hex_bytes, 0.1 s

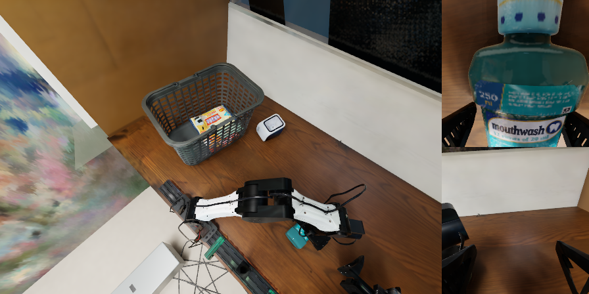R 438 638 -23, 74 8 67, 67 2 -74, 97. L 324 801 120, -1 100 10, 59 8 -80, 92. Camera 819, 0 85 52, 100 0 0

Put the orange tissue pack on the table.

8008008008008008000008178007728117EE8020A1
